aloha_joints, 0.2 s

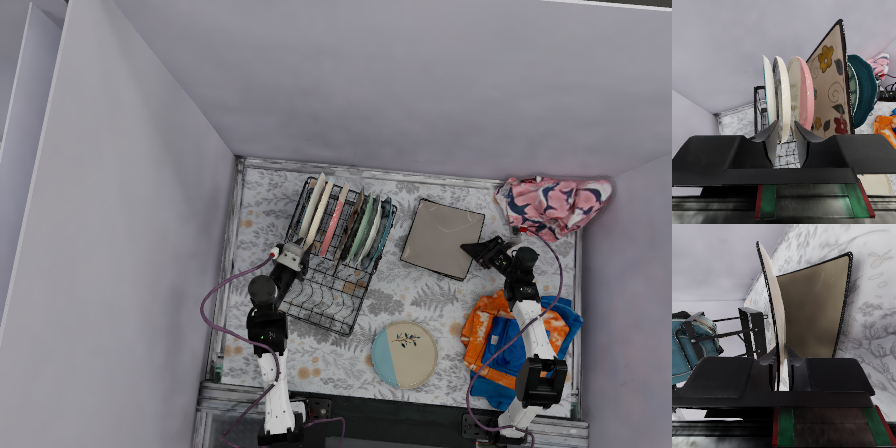R joints 1 128 88 3 -37 52, 548 -165 85, 63 62 -48, -15 -50 -85, 11. L joints 11 95 106 -28 32 5, 479 310 383, 90 -37 -25, -36 -93 8, 25. Camera 364 219 1533, 15 2 -99, 10 -100 0
[0.186, 1.657, 1.844, -0.491, 0.566, 0.089, 0.27, 0.025, 2.232, 1.541, 0.055, -0.650, 0.912, 0.12]

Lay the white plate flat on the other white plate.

[0.148, 1.749, 1.921, -0.460, 0.524, 0.068, 0.26, 0.025, 2.245, 1.490, 0.128, -0.614, 0.908, 0.00]
